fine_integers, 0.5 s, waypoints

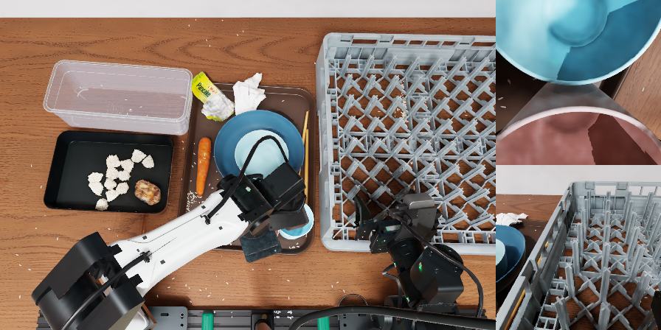R 221 -224 169, 95 13 -30, 13 -99 -4, 98. L 177 9 85, 2 -11 -99, -96 -29 2, 74. Camera 16 29 913, 34 0 -94, 0 -100 0
22090,-22396,16880,-24420,-1160,-17923,9759,17652,950,8486,24558,-18227,1276,7435

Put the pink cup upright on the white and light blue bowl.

22091,-22391,16887,-24404,-1160,-17934,9760,18634,232,21241,24360,-18135,1854,3400
